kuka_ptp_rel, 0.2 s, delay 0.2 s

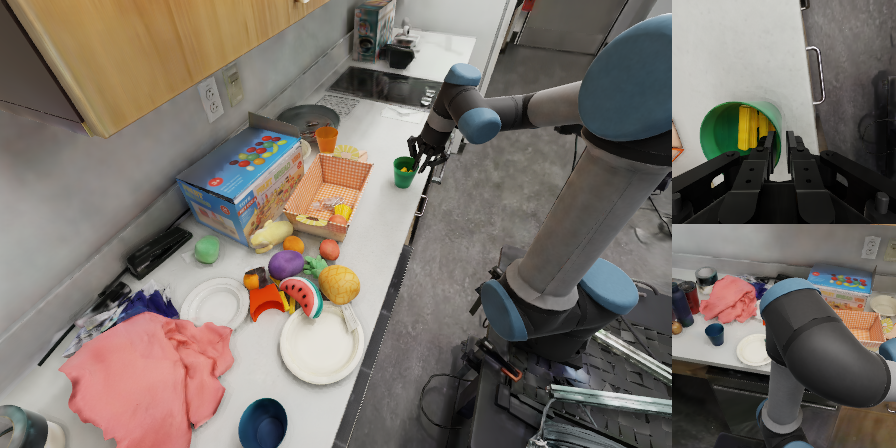R joints -237 -84 119 -132 -83 43, 406 -324 87, 17 -3 -98, -97 16 -18, 11. Camera 342 486 685, 26 -62 -74, -92 -39 0

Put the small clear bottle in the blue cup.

PTP_REL {A1 0.94, A2 -1.84, A3 -1.81, A4 3.63, A5 -0.28, A6 1.68}
GRIP(26.5)
